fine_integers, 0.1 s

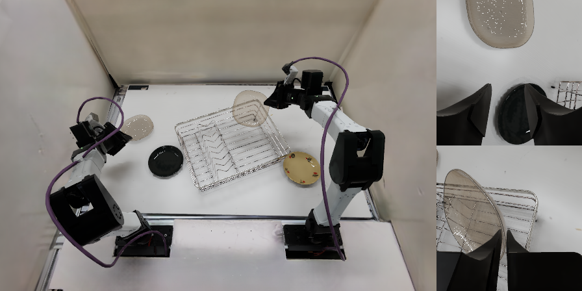R 487 -170 187, 61 67 -42, 54 -75 -39, 4. L 344 412 121, 78 -1 -63, 40 -76 51, 42. Camera -120 23 855, 51 1 -86, 0 -100 -1
48689,-16980,18740,-21788,-4289,-11376,436,34351,41153,12126,24265,8950,11535,4208

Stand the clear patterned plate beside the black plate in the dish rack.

48336,-13850,20875,-21222,-5670,-12659,0,35336,41766,12340,23611,10382,12167,4176
